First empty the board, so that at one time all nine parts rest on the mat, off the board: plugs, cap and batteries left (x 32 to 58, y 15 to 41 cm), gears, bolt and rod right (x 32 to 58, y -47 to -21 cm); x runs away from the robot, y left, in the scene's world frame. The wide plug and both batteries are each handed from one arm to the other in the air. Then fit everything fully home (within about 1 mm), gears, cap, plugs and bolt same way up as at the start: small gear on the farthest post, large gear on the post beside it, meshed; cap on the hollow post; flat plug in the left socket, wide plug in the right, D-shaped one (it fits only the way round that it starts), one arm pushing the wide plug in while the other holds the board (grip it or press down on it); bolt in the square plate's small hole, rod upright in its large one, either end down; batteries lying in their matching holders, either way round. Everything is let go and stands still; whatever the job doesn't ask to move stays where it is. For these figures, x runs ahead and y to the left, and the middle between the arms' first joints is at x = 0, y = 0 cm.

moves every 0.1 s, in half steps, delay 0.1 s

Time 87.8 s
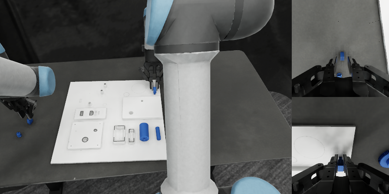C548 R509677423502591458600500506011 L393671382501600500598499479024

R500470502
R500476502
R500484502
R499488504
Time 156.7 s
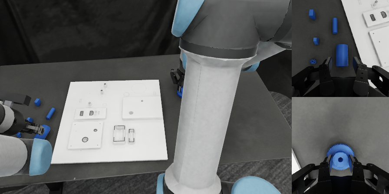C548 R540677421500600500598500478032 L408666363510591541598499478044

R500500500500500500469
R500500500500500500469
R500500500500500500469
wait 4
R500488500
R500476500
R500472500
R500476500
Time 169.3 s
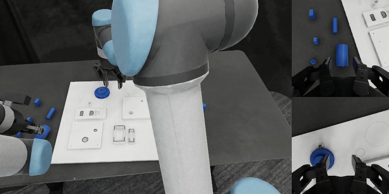C548 R472670420500600500598500478046 L408666362510591541598499478044

R710500480
R751504453
R773510422
R721510427
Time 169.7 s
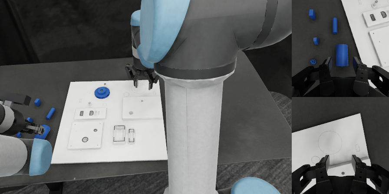C548 R502670418500600500598500478046 L408666362510591541598499478044

R720514407
R691514400
R655514410
R607510433
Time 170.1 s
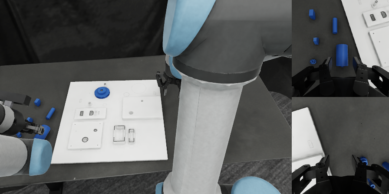C548 R529671407500600500598500478046 L408666362510591541598499478044

R564508456
R533504475
R516504487
R509502493
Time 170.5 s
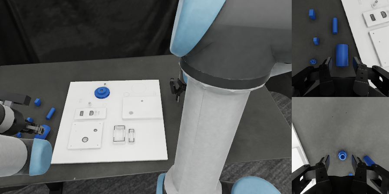C548 R539672401500600500598500478046 L408666362510591541598499478044

R505502497
hold
hold
hold
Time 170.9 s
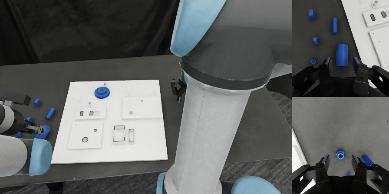C548 R540672400500600500598500478046 L408666362510591541598499478044

hold
R500510502
R500526502
R500534502
R500532500
R498524500
R498516498
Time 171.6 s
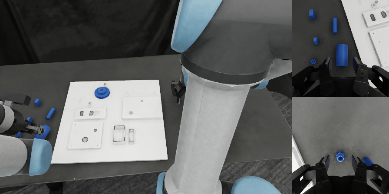C548 R540675401500600501598500478046 L408666362510591541598499478044

R498510498
R498506498
R498504498
hold
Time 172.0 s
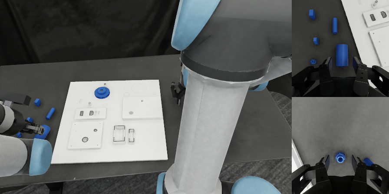C548 R540676401500600501598500478046 L408666362510591541598499478044

hold
hold
hold
R500500500500500500471
R500500500500500500471
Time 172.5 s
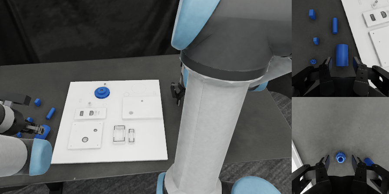C548 R540677400500600500598500478046 L408666362510591541598499478044

R500500500500500500460
R500500500500500500460
R502500500500500500462
R502500500500500500477
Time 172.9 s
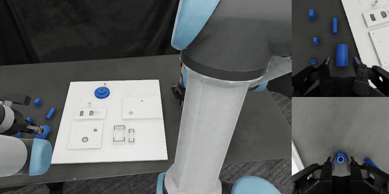C548 R540677400500600500598500478018 L408666362510591541598499478044

R502500500500500500486
R500500500500500500486
R500500500500500500486
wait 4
R500488500
R500476500
R500464500
R502454502
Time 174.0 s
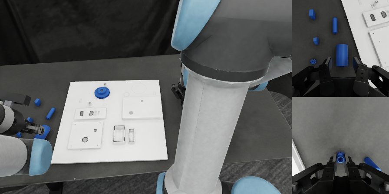C548 R539676400500600500598500478014 L408666362510591541598499478044

R502460502
R502470502
R501480504
R501488504
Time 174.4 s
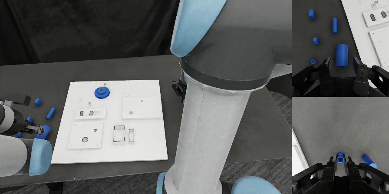C548 R540672400500600500598500478014 L408666362510591541598499478044

R501492504
R499494504
R500496502
hold
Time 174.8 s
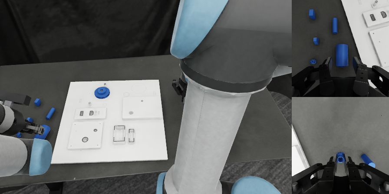C548 R540671400500600500598500478014 L408666362510591541598499478044

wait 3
R488500510
R451494540504502501490
R393488582508502501490
R322484618512504502490
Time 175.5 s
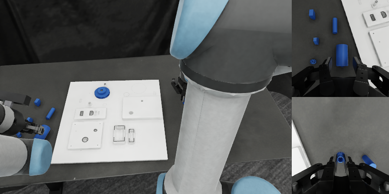C548 R538670402500600501598500478014 L408666362510591541598499478044

R245482642516506503490
R280488613512506502490
R229490605513506506490
R294496567509504506490
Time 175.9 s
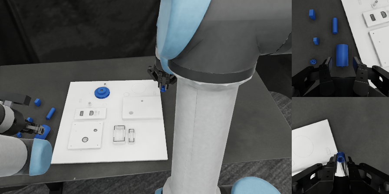C548 R514668418499600507597502476014 L408666362510591541598499478044

R249498558511506508490
R222502541511506510490
R272504527507504507490
R273506513507504507490
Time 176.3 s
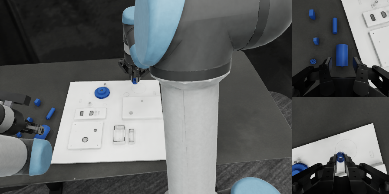C548 R485667426496599512596507474014 L408666362510591541598499478044

R319506500505504507490
R371508497
R420508495
R456508497
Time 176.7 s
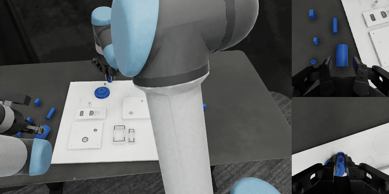C548 R462666427494599515596510473014 L408666362510591541598499478044

R478506496
R490506498
R494506499
R498506500
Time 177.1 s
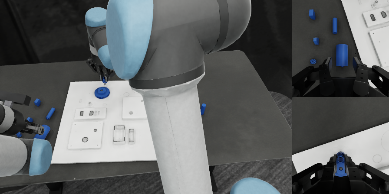C548 R458667427493599515596511473014 L408666362510591541598499478044

R500504500
hold
hold
hold
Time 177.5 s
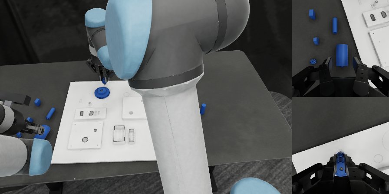C548 R458667427493599515596511472014 L408666362510591541598499478044

hold
R502502500
R502506500
R502510500
R502510500
R502512498
R502512498
R502512498
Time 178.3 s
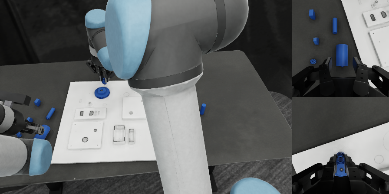C548 R458668427493599515595511472014 L408666362510591541598499478044

R502512498
R502512498
R502510498
R502510498
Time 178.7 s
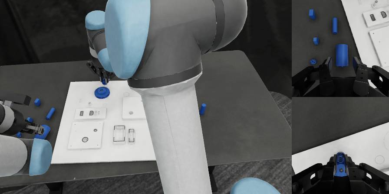C548 R458669427493599515595511472014 L408666362510591541598499478044

R502510498
R502510498
R502510500
R502510500
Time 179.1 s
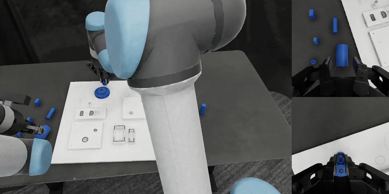C548 R458670427493599515595511472014 L408666362510591541598499478044

R500508500
R500508502
R500506502
R500506502
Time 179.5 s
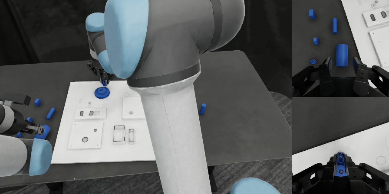C548 R458671427493599515595511472014 L408666362510591541598499478044

R500504502
R500504502
hold
hold
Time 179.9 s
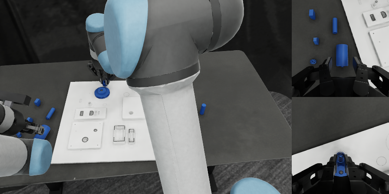C548 R458672427493599515596511472014 L408666362510591541598499478044

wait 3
R500500502494500497490
R500502502489500494490
R500502502483500491490
R500502502479500490490
R500502502477500490490
R500502502477500490490
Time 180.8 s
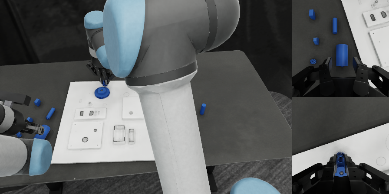C548 R457672428496600509596506472014 L408666362510591541598499478044

R500504502483500493490
R500506500489500494490
R500506498492500497490
R500506498
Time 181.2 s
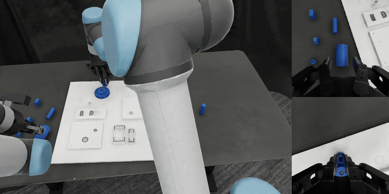C548 R457673428499600502596501472014 L408666362510591541598499478044

R500506498
R500504498
hold
hold
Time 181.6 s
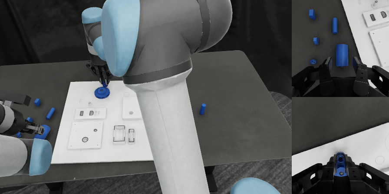C548 R457673428500600500596500472014 L408666362510591541598499478044

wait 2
R500504498
R500510500
R500512500
R500512500
R500510500
R500508498
R500506498
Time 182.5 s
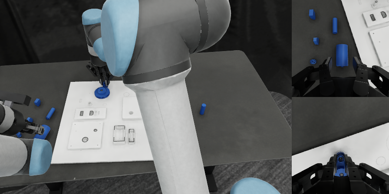C548 R457675428500600500596500472014 L408666362510591541598499478044

R500506498
R500504498500500500516
R500504498500500500516
R500502498500500500516
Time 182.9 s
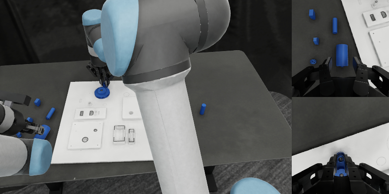C548 R457675428500600500596500472014 L408666362510591541598499478044

R500502500500500500516
R500500500500500500514
hold
hold
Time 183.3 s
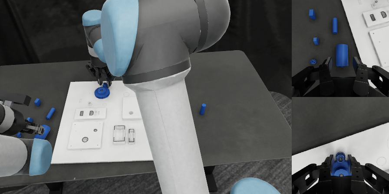C548 R457675428500600500596500472029 L408666362510591541598499478044

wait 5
R500488500
R500476500
R500464500
R500462502
R500468502
R500476502
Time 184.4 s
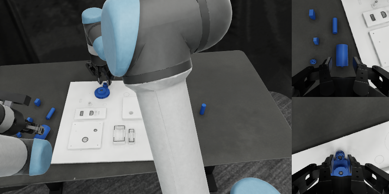C548 R458673427500600499596500472029 L408666362510591541598499478044

R500484502
R499488504
R499490504
R497490504
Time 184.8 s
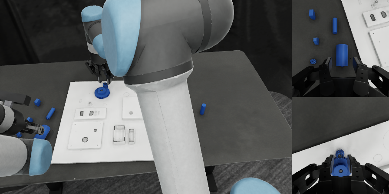C548 R458672427500600499596500472029 L408666362510591541598499478044

R500494502
R500496502
hold
hold
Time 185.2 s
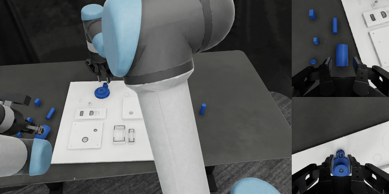C548 R457670428500600500596500472029 L408666362510591541598499478044

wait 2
R516500499
R557494497
R619488491500498500500
R690482479500496500500
R753478455
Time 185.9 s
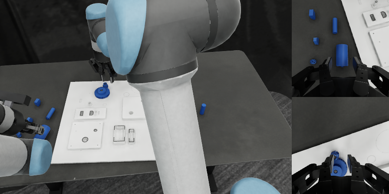C548 R464669428500600500596500472029 L408666362510591541598499478044

R712484458
R741486429500494500500
R756492397500494500500
R704496408
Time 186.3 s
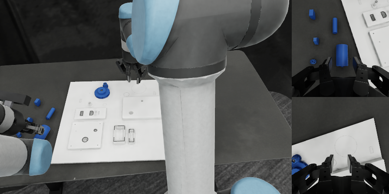C548 R492667423500600500596500474029 L408666362510591541598499478044

R717502378
R711512353500494500500
R663512375
R655518358
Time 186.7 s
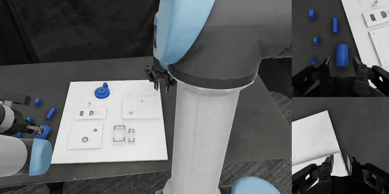C548 R519666409500600500597500476029 L408666362510591541598499478044

R636524354
R617526357500496500500
R589524381
R557518416
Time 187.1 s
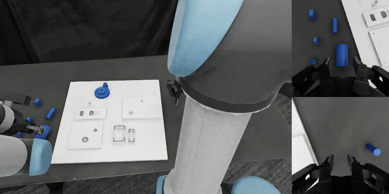C548 R536668393500600500597500477029 L408666362510591541598499478044

R533514449
R515508472
R507506485
R504504490
